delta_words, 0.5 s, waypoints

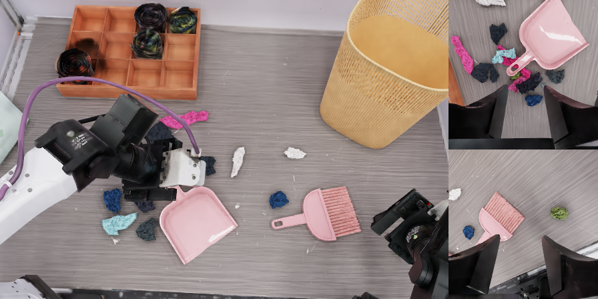R 335 725 157, 22 77 59, 77 24 -59, 66. L -114 703 246, 49 87 9, -6 13 -99, 55. Camera 863, 1 92 40, 100 -2 0

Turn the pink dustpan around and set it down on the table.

R right 57 down 47 near 30 tipnear 13 cw 9 tipright 7 close 1 L right 4 down 24 away 16 tipaway 8 cw 41 tipleft 27 close 1
